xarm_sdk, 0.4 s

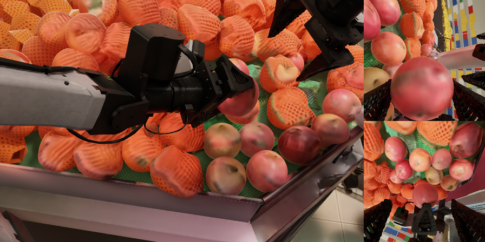R 322 -138 242, 10 41 -90, -86 -43 -29, 93. L 294 -52 168, 44 -79 -42, -9 -51 85, 86. Camera -77 -1 548, 63 7 -78, 8 -100 -3
right.set_servo_cartesian([322.2, -138.2, 241.9, -162.1, 18.0, -57.7])
right.set_gripper_position(843)
left.set_servo_cartesian([293.9, -52.3, 167.7, 116.4, -17.3, 20.7])
left.set_gripper_position(782)

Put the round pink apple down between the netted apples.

right.set_servo_cartesian([327.5, -138.6, 247.3, -158.9, 17.2, -56.2])
right.set_gripper_position(850)
left.set_servo_cartesian([318.5, -67.7, 193.5, 110.4, -20.5, 26.4])
left.set_gripper_position(681)
